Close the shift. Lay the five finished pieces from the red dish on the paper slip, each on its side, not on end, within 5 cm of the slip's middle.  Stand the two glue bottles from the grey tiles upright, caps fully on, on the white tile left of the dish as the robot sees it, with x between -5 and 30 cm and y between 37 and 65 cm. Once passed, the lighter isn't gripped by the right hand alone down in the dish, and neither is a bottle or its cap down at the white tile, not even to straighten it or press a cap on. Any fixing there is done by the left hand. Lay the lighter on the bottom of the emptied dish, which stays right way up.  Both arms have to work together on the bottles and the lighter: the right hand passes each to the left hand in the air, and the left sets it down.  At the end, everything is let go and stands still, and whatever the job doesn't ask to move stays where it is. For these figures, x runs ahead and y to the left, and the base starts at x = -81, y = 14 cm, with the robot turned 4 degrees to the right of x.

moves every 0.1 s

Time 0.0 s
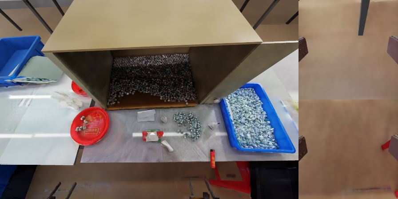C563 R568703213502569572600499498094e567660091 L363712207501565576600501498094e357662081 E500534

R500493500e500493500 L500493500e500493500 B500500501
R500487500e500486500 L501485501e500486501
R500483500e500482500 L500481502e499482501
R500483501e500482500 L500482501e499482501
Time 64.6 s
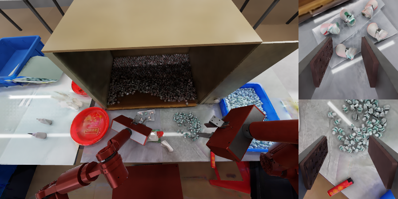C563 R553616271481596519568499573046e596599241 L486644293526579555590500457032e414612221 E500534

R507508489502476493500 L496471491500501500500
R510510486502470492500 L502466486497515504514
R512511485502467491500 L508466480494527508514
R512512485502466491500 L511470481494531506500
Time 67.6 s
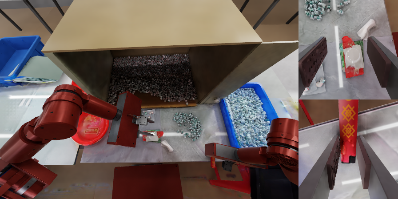C563 R573647248501600499403501524017e622606225 L499614273557582494490500400046e407581242 E500534

R500500500500500500483
R500500500500500500483
R502482499502499501490
R504464498503498503490
R493455504504506509490
R481452509505515513490
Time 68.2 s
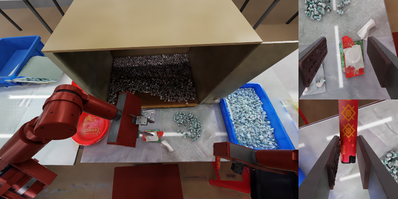C563 R570632249491600504405490531017e620603229 L499614273557582494490500400046e407581242 E500534

R464472516501525511490
R450493523495533508490
R445499524493534507490
R444499524492534507490
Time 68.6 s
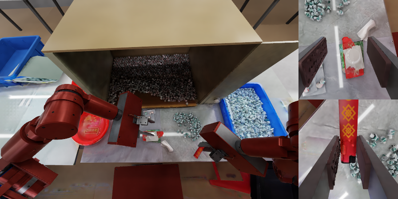C563 R550627257481598505434484574017e604603237 L500614273557582494490500401046e407581242 E500534

R445499524491534507490
R446499523492533507490
R446498522491533508490
R447497523490533508490e451501501
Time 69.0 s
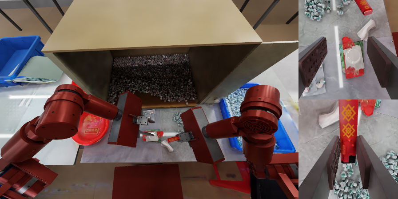C563 R526627267473596503483492598017e585603240 L500614273557582494490500400046e407581242 E500534

R454497520492528507490e456501498
R461497515493523507490
R479499508496512504490
R495500502
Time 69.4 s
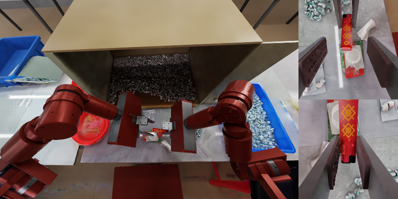C563 R513626272467594504510500600017e572602239 L500614273557582494490500400046e407581242 E500534

hold
hold
L507509499
L513518499
L515521499
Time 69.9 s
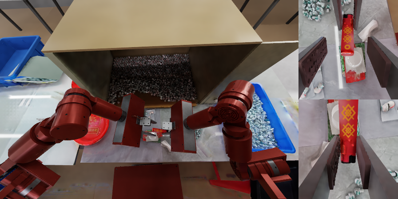C563 R513626272467594504510500600017e572602239 L503618273557582494491499400046e409582241 E500534

L515521499
L508511499500500500460
L502502499500500500460
L500500500500500500470e497496503
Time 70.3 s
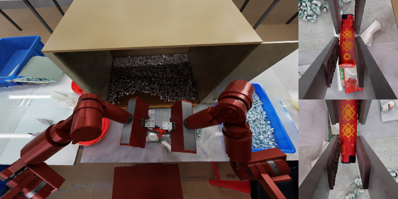C563 R513626272467594504510500600017e572602239 L506623272557582494491499400017e411584240 E500534

L500500500500500500484e496496503
L500500500501500500484
L500500500501500500484
hold
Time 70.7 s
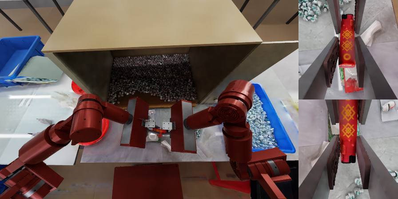C563 R513626272467594504509499600017e572602239 L506623272557582494491499400017e410583241 E500534

hold
R500500499500500500523
R500500500500500500523
R510493499500500500515
R521486497
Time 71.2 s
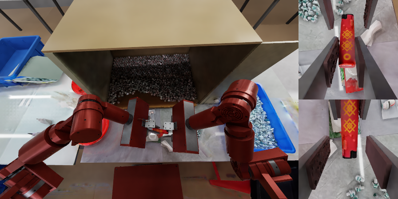C563 R515625271467594503510500600040e574602239 L506623272557582495491500400017e409584241 E500534

R529486495e510500500 L484498501
R533487493e512502499 L468496501
R534491491 L452499504500497499490
R535495490 L442501507500494497490
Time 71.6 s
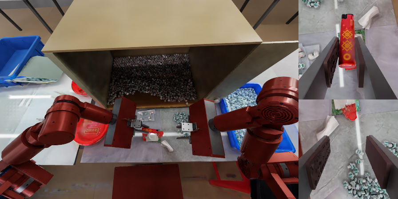C563 R530619269467594504510500599040e580602240 L491621273559581497493501400017e396588240 E500534

R532497491 L439504510501490496490
R528498491 L439506511502487495490
R515499495 L439507512502487493490
R504500499 L439507513501487492490
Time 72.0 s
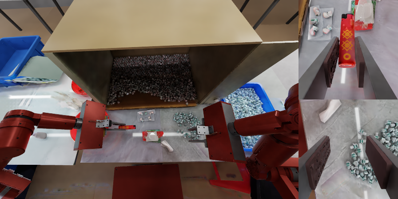C563 R540618266467594504511500599040e586604239 L464623277565575511511504401017e371599230 E500534

L439507512501487492490
Re508498501 L440507512501488492490e454520460
Re509498501 L440508512500488492490e459517458
L439508511500488491490
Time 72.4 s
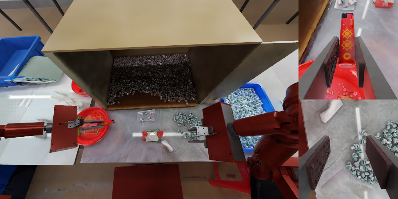C563 R539619266467594503510500599040e588603239 L438626281571566525530503405017e352607213 E500534

L445510510500490491490
L451514509499491492490
L465518505499494495490
L477521502500497498490
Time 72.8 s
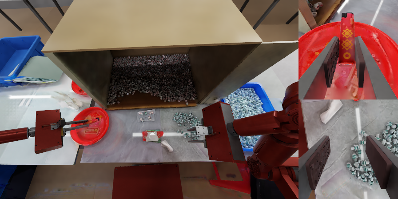C563 R539619266466594503510500600040e588603239 L419632284574558533541501409017e342610198 E500534

L485523501
Re507498501 L489525500
Re508498501 L490525499
L491524499
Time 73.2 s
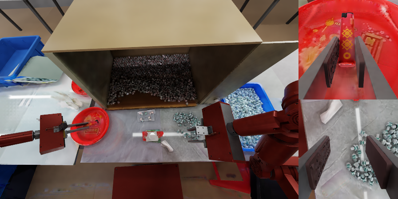C563 R539619266467594503510500600040e589603239 L413643283574558534541501409017e342612193 E500534

L496513500499500499518
L500502500499500499518
L500499500500500500510
hold
